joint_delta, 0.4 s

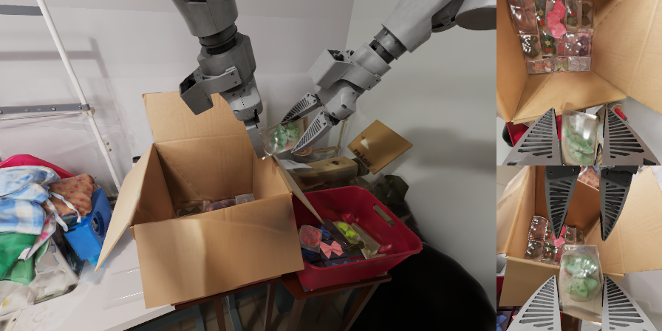R joints 96 -64 -130 -114 47 -15 57, 529 -99 448, 29 52 -80, 86 23 46, 80. L joints -100 32 119 -113 76 -56 14, 507 -4 449, 43 -27 -86, 90 23 37, 86. Base. Camera 48 28 662, 84 -3 -53, -3 -100 1

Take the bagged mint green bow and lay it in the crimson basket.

R453420457617453615578496 L465539508477518474534501
